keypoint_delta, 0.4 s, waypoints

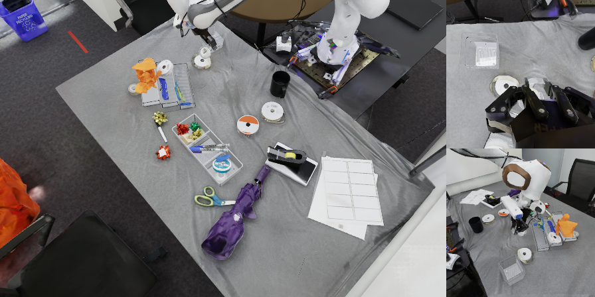R -50 961 1010, 38 91 14, 56 -11 -82, 38. Camera 1129, 0 89 45, 100 0 0

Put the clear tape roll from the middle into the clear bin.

R503489568531486486490495548
